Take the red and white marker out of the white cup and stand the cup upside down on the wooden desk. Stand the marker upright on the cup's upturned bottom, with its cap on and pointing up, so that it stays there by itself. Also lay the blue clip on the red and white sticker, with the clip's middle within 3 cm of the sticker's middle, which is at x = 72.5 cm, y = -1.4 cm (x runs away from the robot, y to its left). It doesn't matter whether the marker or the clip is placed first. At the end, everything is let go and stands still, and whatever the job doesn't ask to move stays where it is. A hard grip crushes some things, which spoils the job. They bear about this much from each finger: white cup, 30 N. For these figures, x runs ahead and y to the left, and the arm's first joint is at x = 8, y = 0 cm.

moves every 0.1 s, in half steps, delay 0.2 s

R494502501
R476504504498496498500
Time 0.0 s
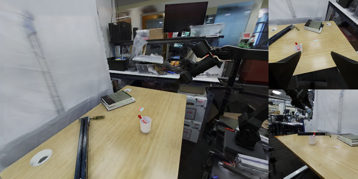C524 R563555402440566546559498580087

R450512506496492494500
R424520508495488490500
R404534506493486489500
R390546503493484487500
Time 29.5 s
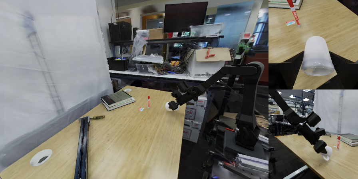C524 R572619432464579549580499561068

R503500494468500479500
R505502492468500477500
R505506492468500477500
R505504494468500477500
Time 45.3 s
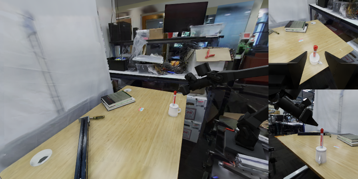C524 R579580422450556566580499560050

R496500496500498500500
R483508483498492498500
R467516465498486498500
R453524446496478496500
R446532426494472495500
R440538409493466493500
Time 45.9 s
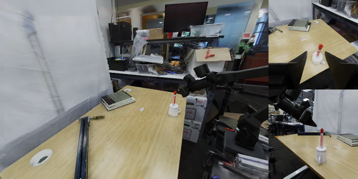C524 R573583416446558560574499568050

R438544391493462491500
R441548379493458491500
R450550366493454489500
R461554353493452489500
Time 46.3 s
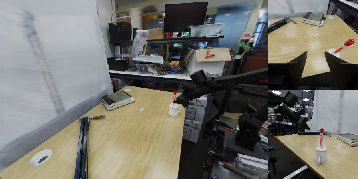C524 R561591395436564541553499585050

R477556345495450486500
R493556344497448486500
R507554345497446486500
R525554351499448484500
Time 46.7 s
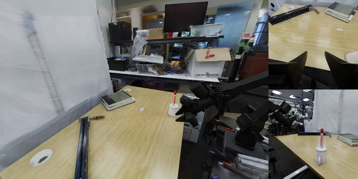C524 R556601364432571515521499598050

R538552358499448484500
R549550371501450486500
R559548387503452488500
R564542402503456490500
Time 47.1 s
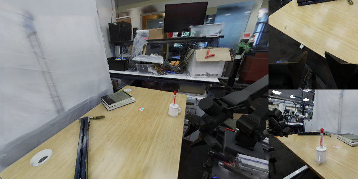C524 R563612336439578491484499599050

R563538418503460490500
R560534433505464490500
R556530447505468492500
R547522462503476494500
